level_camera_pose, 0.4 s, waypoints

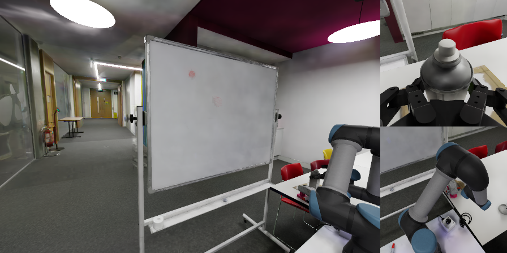R 1028 533 1166, -7 50 86, 100 0 7, 63. Camera 654, 0 13 99, 100 -3 0
R757633541493550586600500507063

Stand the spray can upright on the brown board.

R757633541493550587600500507085
